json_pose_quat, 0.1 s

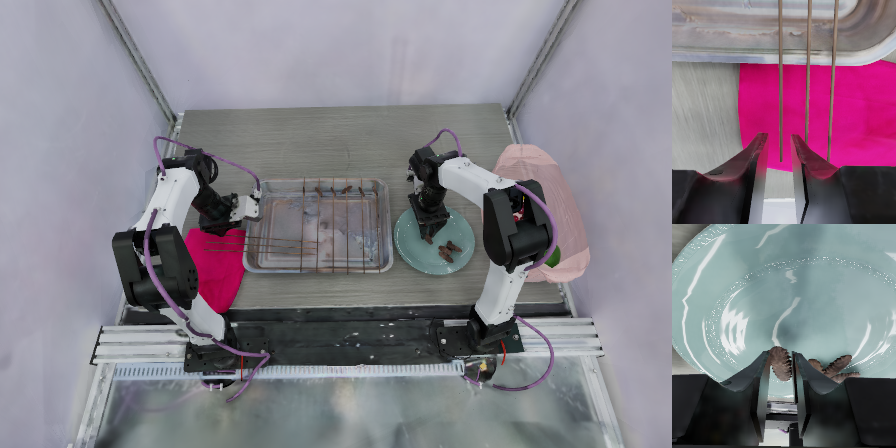R 286 -221 37, -2 -1 -100, 14 -99 0, 19. L 297 315 98, -2 -27 -96, -100 3 1, 17. Camera -154 37 941, 47 -1 -88, -5 -100 -1
{"right": {"position": [0.286, -0.221, 0.037], "rotation": [0.002, 0.997, 0.070, -0.011], "gripper": 0.019}, "left": {"position": [0.297, 0.315, 0.098], "rotation": [0.103, 0.692, -0.709, 0.091], "gripper": 0.017}}

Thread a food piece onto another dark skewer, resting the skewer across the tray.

{"right": {"position": [0.289, -0.228, 0.031], "rotation": [0.007, 0.998, 0.056, -0.006], "gripper": 0.016}, "left": {"rotation": [0.104, 0.692, -0.709, 0.092], "gripper": 0.018}}
